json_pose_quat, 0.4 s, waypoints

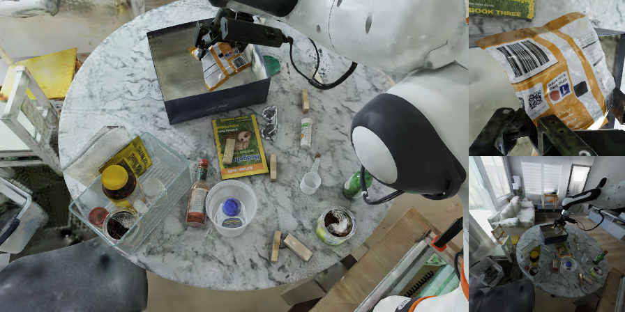R 748 -67 199, 18 33 -93, 38 85 38, 66. Camera 255 295 848, 33 -31 -89, -64 -77 3
{"arm": {"position": [0.748, -0.067, 0.199], "rotation": [0.054, 0.207, 0.959, 0.186], "gripper": 0.066}}

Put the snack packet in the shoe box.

{"arm": {"position": [0.805, -0.074, 0.170], "rotation": [0.058, 0.298, 0.929, 0.211]}}
